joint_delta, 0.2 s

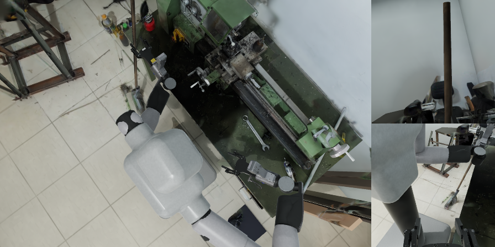R joints -65 109 39 -109 65 -19 72, 228 -124 204, -41 81 -42, 90 42 -7, 59. L joints 6 0 -25 -91 15 0 67, 253 605 163, -2 97 24, 98 6 -19, 52. Camera 64 -27 1329, 11 13 -99, 79 -62 0

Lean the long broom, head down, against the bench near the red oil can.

done
